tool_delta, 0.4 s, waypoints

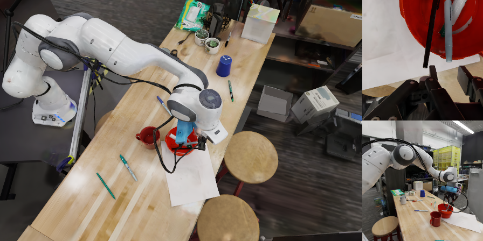R 90 922 368, 0 100 -2, 11 2 99, 34. Camera 1023, 0 89 46, 100 -1 0

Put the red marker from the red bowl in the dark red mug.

R508503499498500500499
